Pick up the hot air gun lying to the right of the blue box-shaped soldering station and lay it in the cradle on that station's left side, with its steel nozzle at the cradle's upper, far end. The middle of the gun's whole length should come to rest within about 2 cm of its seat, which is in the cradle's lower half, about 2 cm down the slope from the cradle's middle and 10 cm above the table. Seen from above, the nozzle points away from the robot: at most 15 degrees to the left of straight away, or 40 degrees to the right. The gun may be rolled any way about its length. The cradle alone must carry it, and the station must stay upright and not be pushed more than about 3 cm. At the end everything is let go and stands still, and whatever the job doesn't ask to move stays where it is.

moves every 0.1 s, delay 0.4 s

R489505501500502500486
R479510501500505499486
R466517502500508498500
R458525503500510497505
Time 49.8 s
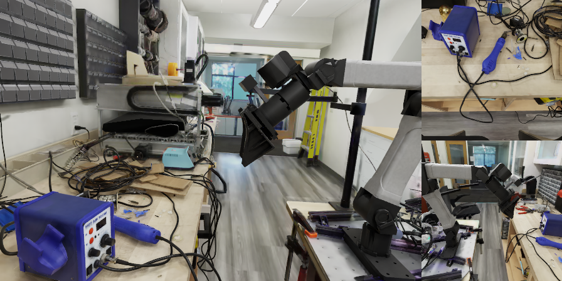C511 R521540397428569501504503600074

R458528501500510497500
R458527501500511498500
R456523502501511499500
R456522502501511499500
R457524502501511499500
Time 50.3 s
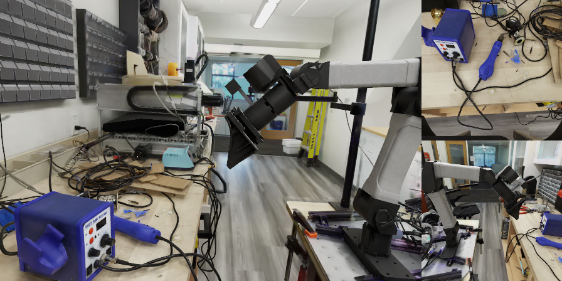C511 R512543398429570505509503600059

R458527502500511498500
R460528501500511498500
R460530501500510498500
R461532500501510497500
R462532500501509497500
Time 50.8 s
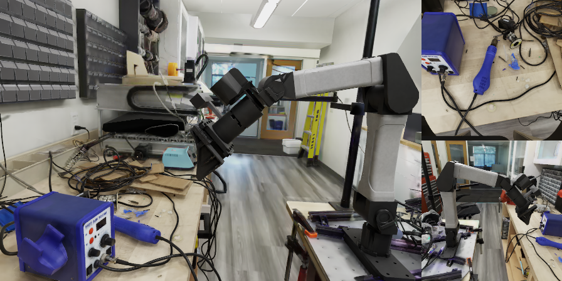C511 R496551399431571513520502598059

R462534500501509497500
R463536500501509497500
R465536500501509497500
R469536499500508496500
R475534498500506496500
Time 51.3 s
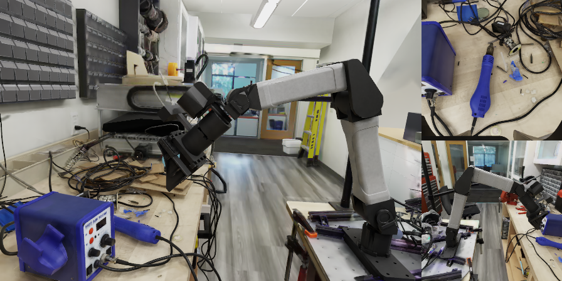C511 R480559399433572520531502595059

R482532498501505495500
R490531498501504494500
R494531497501504493500
R497531496501503492500
R500532496501503492500
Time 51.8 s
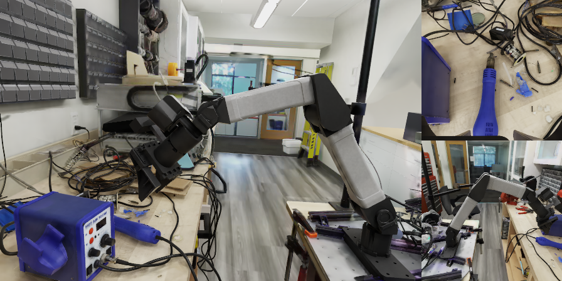C511 R465566400434570525539503592059

R502533496501502491500
R504534497501502490500
R503533496501502491500
R504533497501502491500
R506532497501502490500
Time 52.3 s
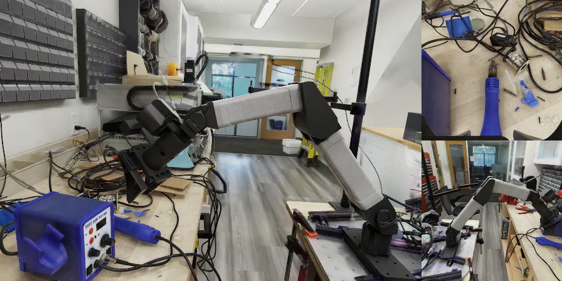C511 R459568400433569528541504591059

R507531496501501490500
R509529496501501491500
R511529496501501491500
R511529496501501491500
R511529496501501491500
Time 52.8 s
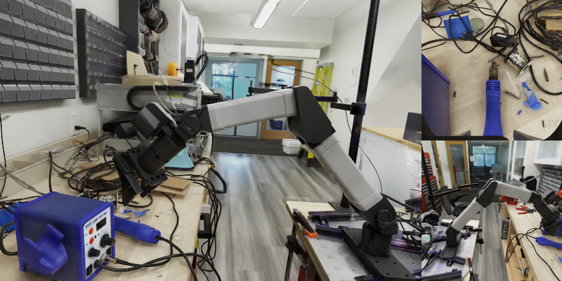C511 R456570401433569528542504590059

R511528496500501491500
R509522497500500492500
R507513499500500495500
R503503501
R499496501
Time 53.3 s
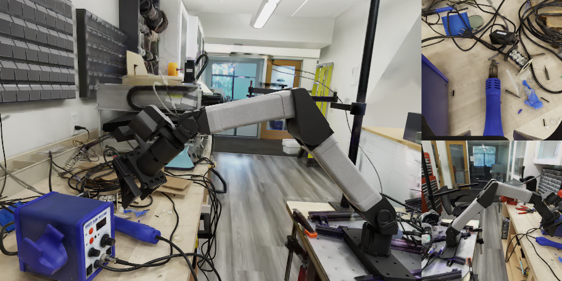C511 R457573400435571529543502590059

R498495501
R498495501
R498495501
R498495501
R498495501
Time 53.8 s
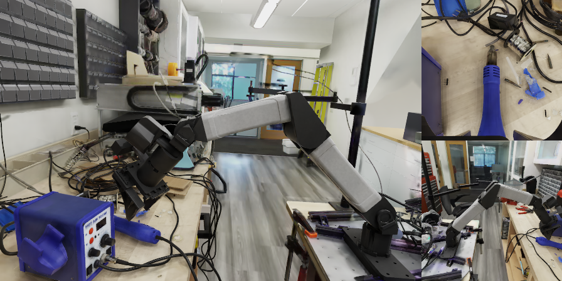C511 R459578399440575529543499590059

R498496501
R498496501
R498496501
R498496501
R498496501
R498496501
R498496501
R498496501
R498496500
R498496500
R492503503
R486511507
R482518507
R482529507
R488539508500499497500
R493540508500499495500
R495532506500499496500
R494524504
R493520503
R493521502
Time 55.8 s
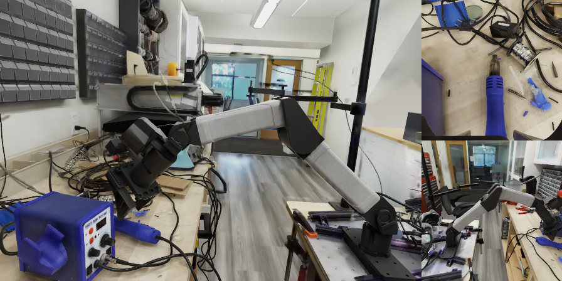C511 R454580401438572530544501590059

R494524503
R496525503500498497500
R497526503500498497500
R497525503500498497500
R498522502500498497500
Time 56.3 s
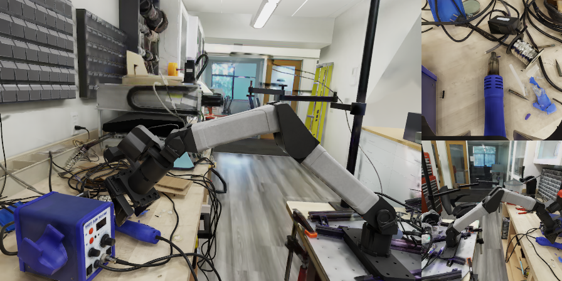C511 R452584401438572530544501590059

R499521502500498497500
R499520502500498497500
R499520502500498497500
R500520502500498497500
R500520502500498497500
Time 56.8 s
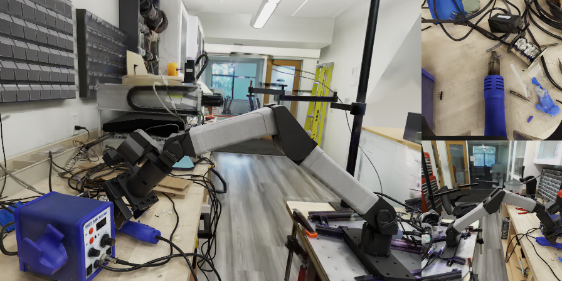C511 R452586402438572530544501590059

R501519502500498497500
R501513501500499497500
R501505500
hold
R500496499
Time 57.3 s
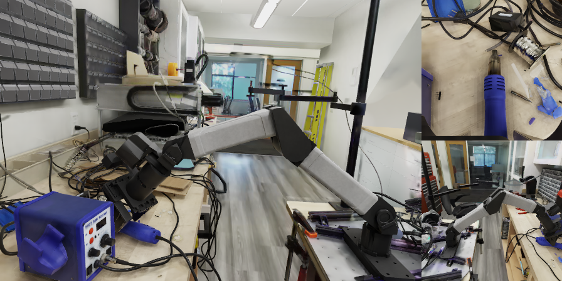C511 R451589402438573530544500590059

R500495499
R500495499
R500496499
R500496499
R501497499
R501498499
R502499499
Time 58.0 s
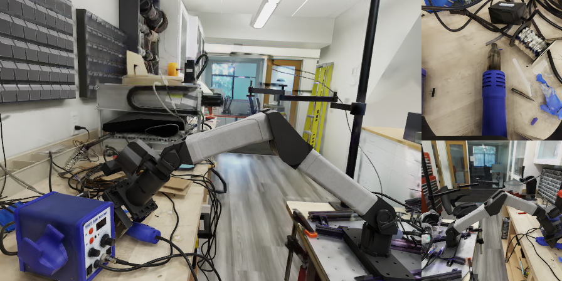C511 R451592403439574529543499590059

hold
hold
hold
hold
hold
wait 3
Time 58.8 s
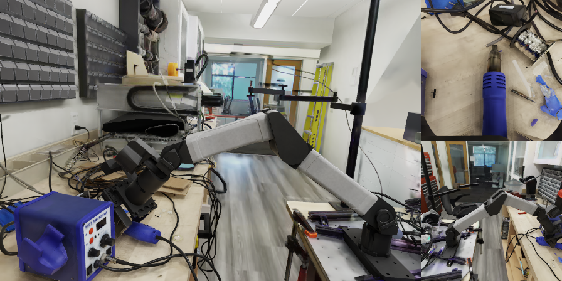C511 R451591403439574529543500590059

hold
R500499501500500500460
R500499501500500500460
R500499500500500501460
R499498500500500501467
R499499500500500501467
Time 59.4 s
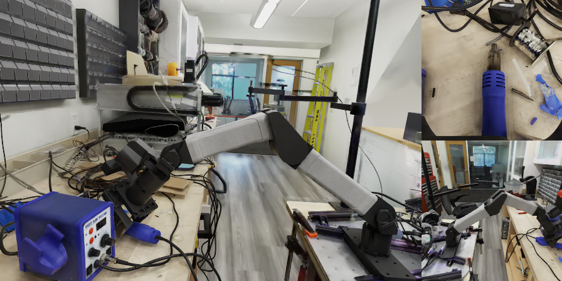C511 R451592403440574529543499590052

R499499500500500501467
R499499500
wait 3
R498488500500500503490
R497476500500500505490
R495457498500499508490
R492439498501498512490
R492418495502497517490
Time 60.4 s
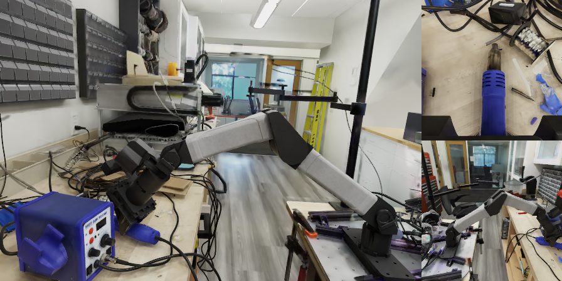C511 R452592402440574529543499590034

R492427496502497516490
R491419495503496519490
R491418489505493521490
R497416483507491522490
R498415470510488523490
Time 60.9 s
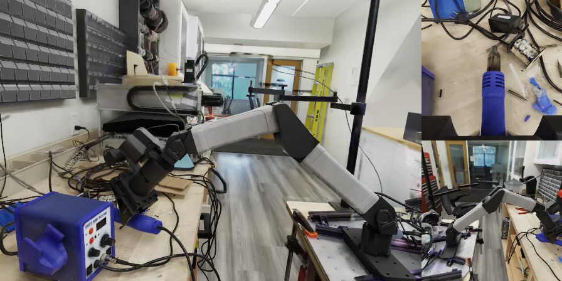C511 R453583402437572529542501591034

R493429472508490521490
R491428465509490523490
R488441462508493520490
R489451460507496517490
R487455457506497515490
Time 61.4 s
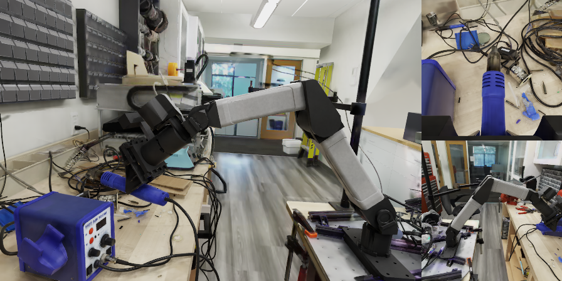C511 R456561399425560527534502594034

R489460470504499514490
R486461471503500513490
R483461470502502514490
R481461464502503514490
R483471469501502512490
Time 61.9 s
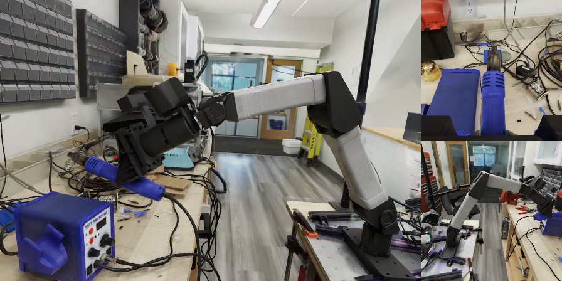C511 R455551383416550521523498597034

R485489463501501508490
R487503463500502505490
R485505459500503505490
R488501468500503505490
R490503467499503505490
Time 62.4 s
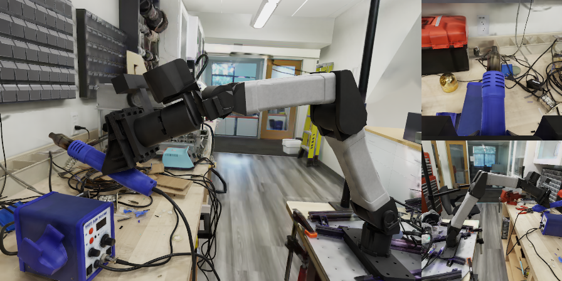C511 R453541370411540520521498598034

R490506467499503505490
R488510464499504506490
R489510472499504505490
R489516476498503505490
R488515482498503506490
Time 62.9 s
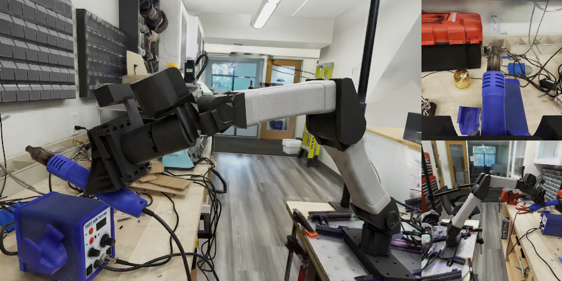C511 R452545356410539519519496598034

R485513488497504507490
R485513488497504508490
R487511488497503507490
R488511489497503507490
R489512490497502506490
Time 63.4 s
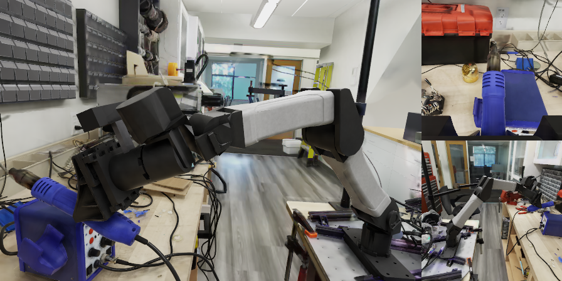C511 R451552348411540520519494598034

R490514492497502506490
R490517493498502505490
R491518494498502504490
R490516494498502504490
R490515494498502504490
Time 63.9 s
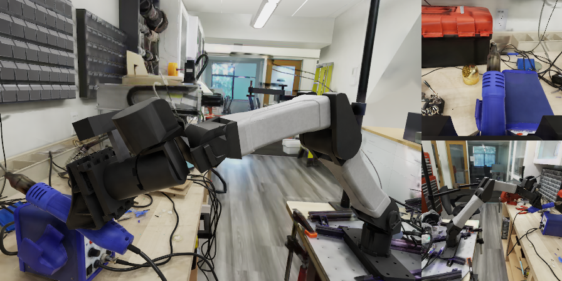C511 R449555347410537520520495598034

R490512494498502505490
R491511494498502504490
R492509495498502504490
R492508495498502504490
R492507495498502504490
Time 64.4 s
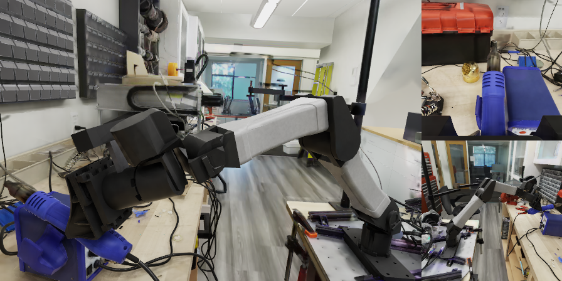C511 R449559347410537520520495598034

R492507495498502504490
R494506495498502503490
R496503496499502503490
R497496497499501503490
R498491497499500503490
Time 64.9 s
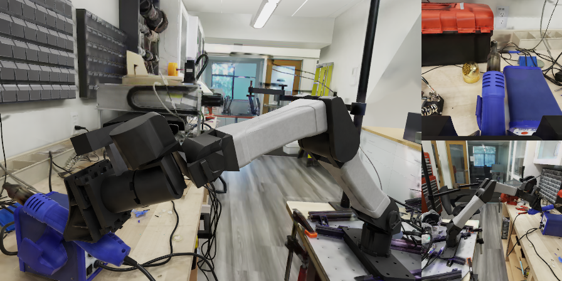C511 R448560346409537521521496598034

R498490497499500503490
R499492499
R499493500
R500494500
R500495500
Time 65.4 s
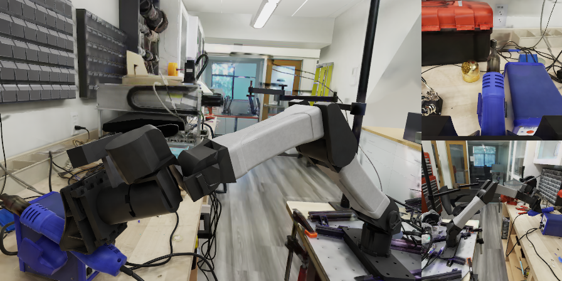C511 R447563346409535522522497597034

R500495500
R500495500
R500495500
R500495500
R500495500
R500495500
R500495500
R500496500
R500496500
R500496500
R497498501
R495500501500500503490
R494501501500500503490
R493506502501501503490
R493511504502501502490
R493514505502501502490
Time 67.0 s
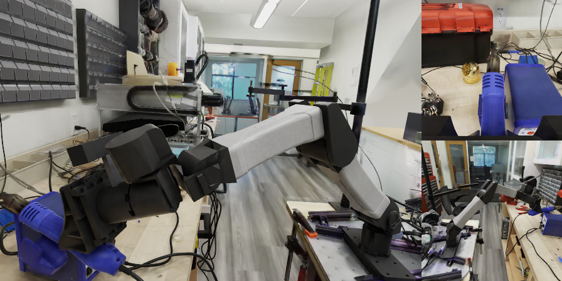C511 R447562345409534522522497597034

R492519505503500501490
R492525505504500501490
R493530506504501499490
R495536507504501498490
R496542508505501496490
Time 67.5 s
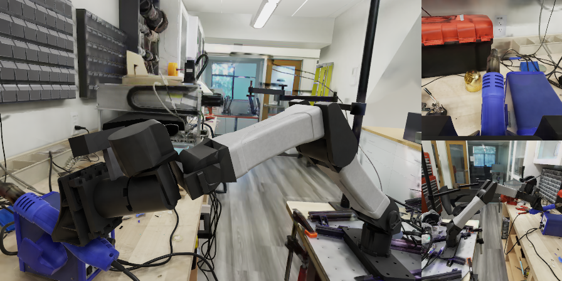C511 R445559345407529522523501597034

R497543508505501495490
R498546509505501494490
R500548509505501494490
R501548509505501493490
R501549509505501493490
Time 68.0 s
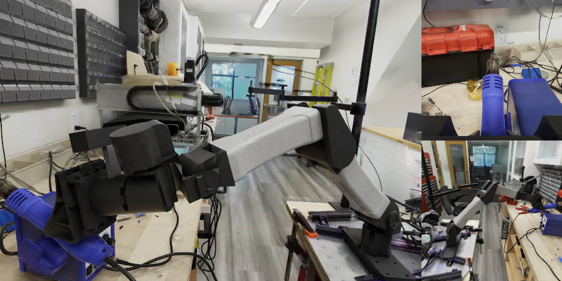C511 R442557344405523521523504597034

R501550509505500493490
R502551509505500493490
R502552509506500492490
R502552508506500492490
R502550509505500493490
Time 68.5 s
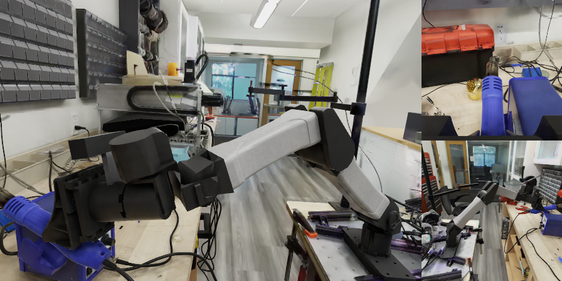C511 R442559344405522522523504597034

R502551509505500493490
R503551509505500492490
R502550509505500492490
R503551509505500492490
R503553509505500492490
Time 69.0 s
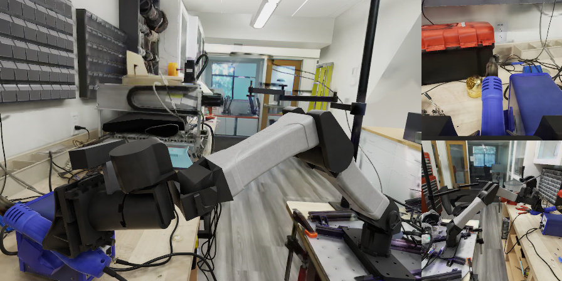C511 R442562344405522522523504597034

R504555509505500492490
R504555509506500491490
R504555509506500490490
R505554509506500489490
R505554509506500489490
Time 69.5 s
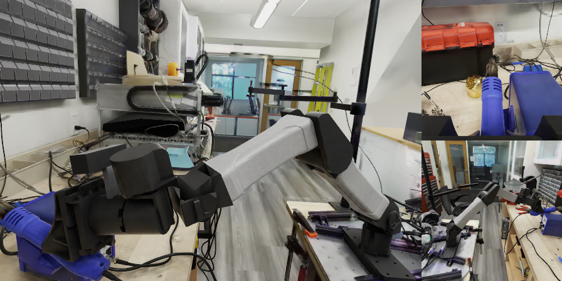C511 R441563344405520522523505597034

R505555509506499489490
R505554509506499489490
R506553507506499489490
R500500500500500500490
R500500500500500500490
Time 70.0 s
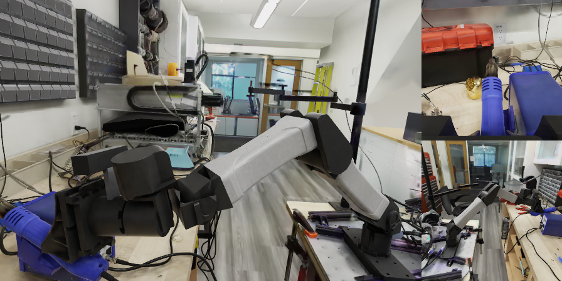C511 R441564344404519522524506597033

R499488498
R499488498
R499488498499500502515
R499488498499500502515
R499488498499500502514
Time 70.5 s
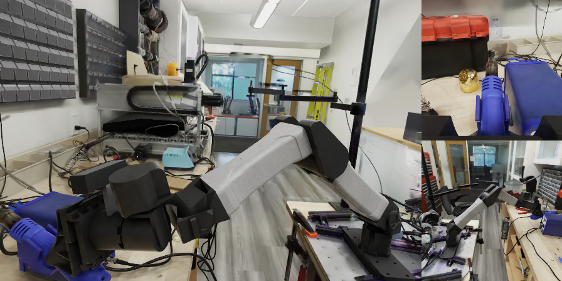C511 R441571346405521525526503596033

R499488498
R499488498
R499489498
R499489498
R500491498
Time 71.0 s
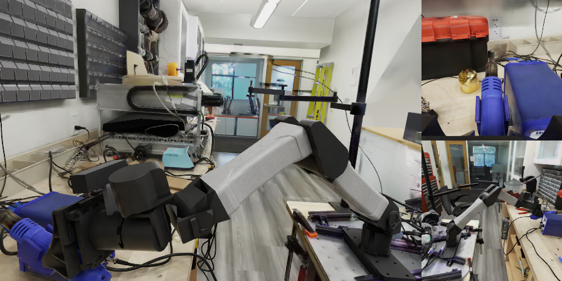C511 R441570347405521525527503596047

R501484499499499502500
R502475499499499503500
R506460497498499504500
R510444495497499505500
R520432491498500503500
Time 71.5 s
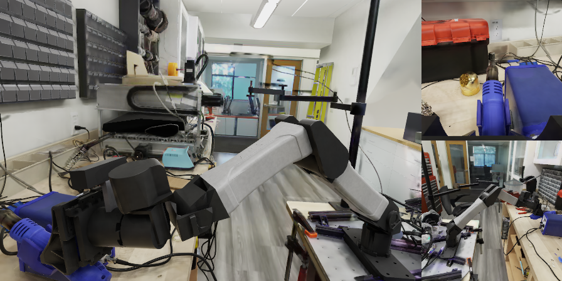C511 R440569346405519525526504596046

R529428487
R534441487501500498500
R535458489502501495500
R526481497503502493500
R516499504503503493500
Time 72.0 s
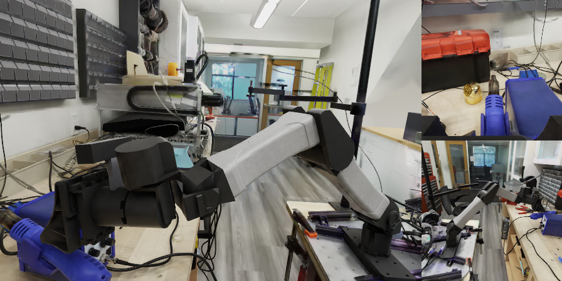C511 R442556345404516524526506596046

R509507508503503494500
R507507509502503495500
R506504508501503496500
R505503508501503497500
R504501507500502498500
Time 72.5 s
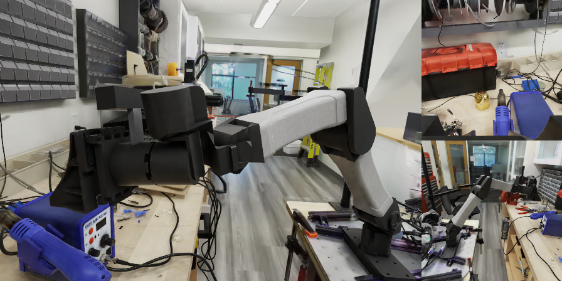C511 R450541339404516522523506597046

R503498505
R502497504
R502497503
R501499502
R501503501
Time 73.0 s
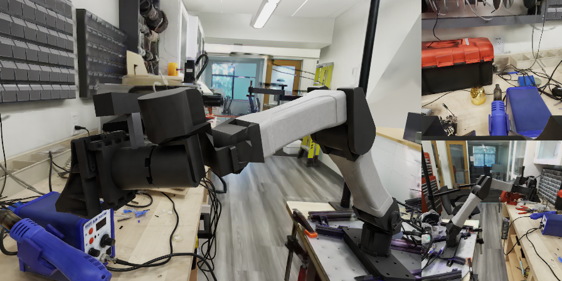C511 R451543340405519524525503597046

R500506500
R500507500
R499504499
R499502499
R499501499
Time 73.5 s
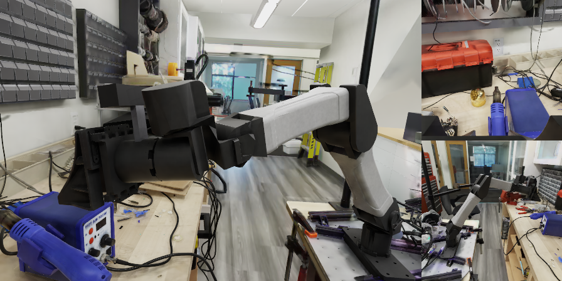C511 R452541341405519524526504597046

hold
hold
hold
hold
hold
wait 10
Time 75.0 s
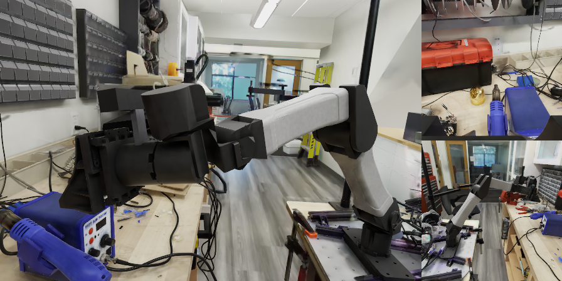C511 R452542341405519524526504597046

hold
hold
hold
hold
hold
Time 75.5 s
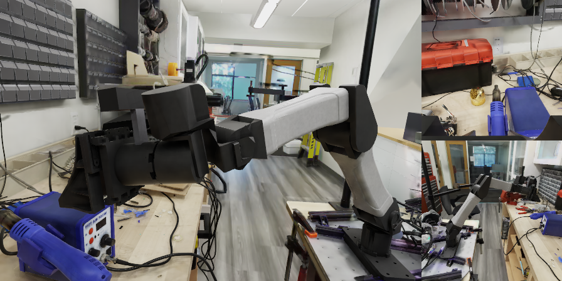C511 R452542341405519524526504597046

done
